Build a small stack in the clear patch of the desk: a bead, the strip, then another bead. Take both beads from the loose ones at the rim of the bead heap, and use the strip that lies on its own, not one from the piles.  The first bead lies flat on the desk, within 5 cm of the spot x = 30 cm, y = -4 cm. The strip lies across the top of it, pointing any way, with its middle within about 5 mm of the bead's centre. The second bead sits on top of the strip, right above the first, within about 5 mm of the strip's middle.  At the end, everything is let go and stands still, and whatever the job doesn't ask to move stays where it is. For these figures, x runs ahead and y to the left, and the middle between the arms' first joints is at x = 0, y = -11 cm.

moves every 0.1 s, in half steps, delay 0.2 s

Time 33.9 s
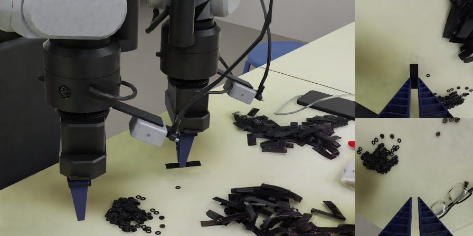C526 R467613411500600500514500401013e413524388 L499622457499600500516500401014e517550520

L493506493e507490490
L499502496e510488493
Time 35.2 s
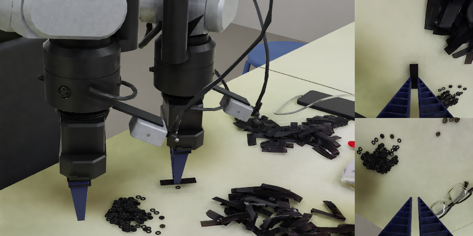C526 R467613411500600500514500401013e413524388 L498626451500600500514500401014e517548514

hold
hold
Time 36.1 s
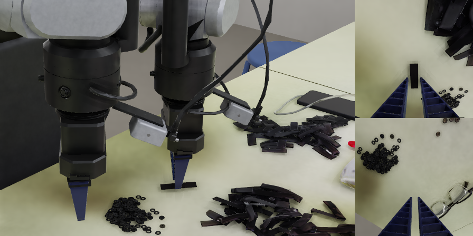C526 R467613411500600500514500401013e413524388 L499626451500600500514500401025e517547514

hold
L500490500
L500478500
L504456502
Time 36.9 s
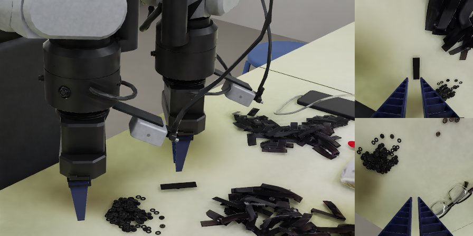C526 R468614412500600501515501401013e416525389 L503614455499600500511500401025e523543518

R567512534497488500500 L571468571499518499540e549442574
R575516540500486500500 L580480575500520497540
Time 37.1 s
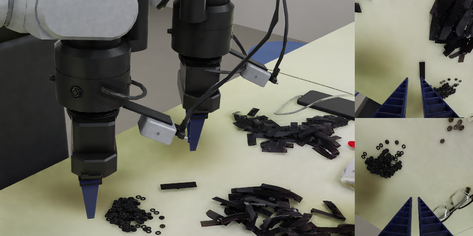C526 R472615414500600500517500402013e420526391 L508610460499600500506500400037e527539523

R575520537500488500500 L576486577500520500540
R567528534499488499500 L580492578500518500534
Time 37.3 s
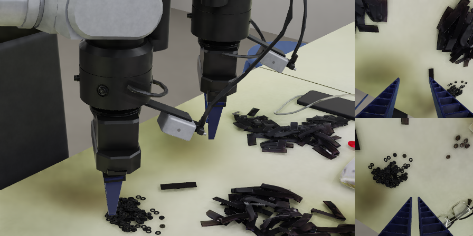C526 R481617420499600501524501403013e428528397 L518608470500600500496500400077e532532533

R561532531499488499500 L580494578500518500519
R539532519499492501500 L571496568500516500505
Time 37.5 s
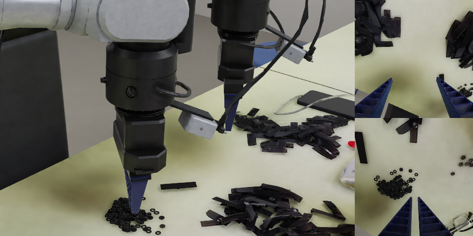C526 R487619422500600501527501404013e433529400 L524607476500600500491500400098e533529539

R524526508 L563498559500512500500
R508520500e505516517 L545500543500508500500
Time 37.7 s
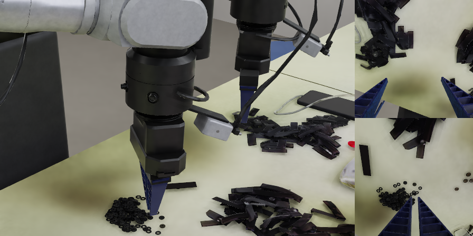C526 R491622425500600501530501405013e437531405 L532607483500600500484500401102e534525546

R504514502e498514510 L534500534501506499500
R500508503 L515500516
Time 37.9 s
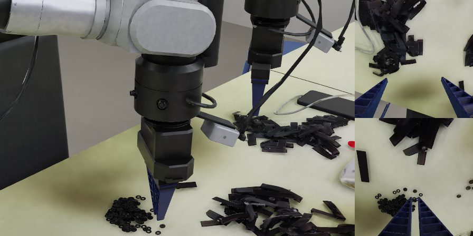C526 R492625425499600500530500405013e438533407 L537607489500600500479500402102e534522551

L507500505
R504498502
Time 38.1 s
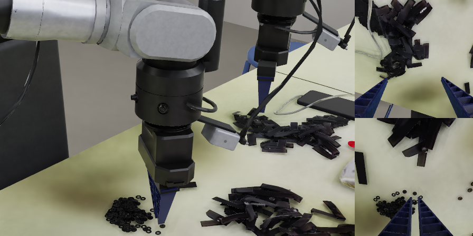C526 R492626425499600500530500405013e438533407 L539607490500600500478500402102e534521551

R504498502
R503498503
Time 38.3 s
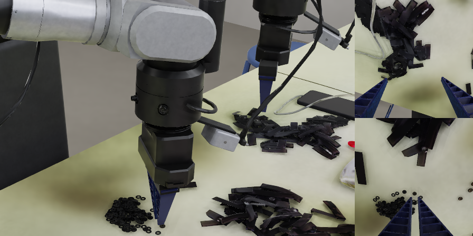C526 R492625425499600500530500405013e439533408 L539607490500600500479500402102e534521552

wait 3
R501504501
R500510500
R499512499
R496514498
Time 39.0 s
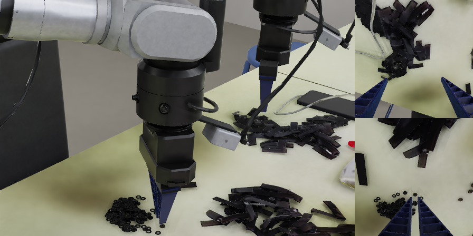C526 R493626425500600500530500405013e439533408 L539607490500600500479500402102e534521552

R499510499
R499508499
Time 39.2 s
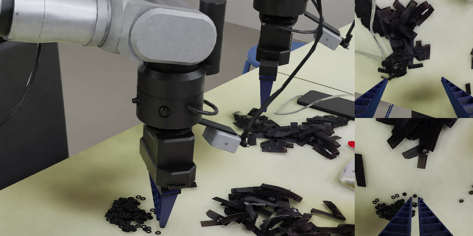C526 R493627425500600500530500405013e439534408 L539607490500600500479500402102e534521552

R499506499500500500494
R497504500500500500494
